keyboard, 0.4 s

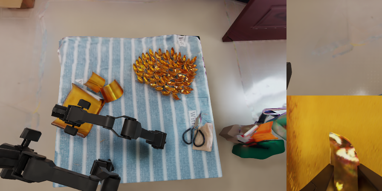R -358 986 149, -28 95 11, 37 0 93, 17. L -516 761 -10, -72 64 26, 34 1 94, 86. Camera 1062, 0 96 27, 100 0 0

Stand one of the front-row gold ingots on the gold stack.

R> a4 f19 s4 q1
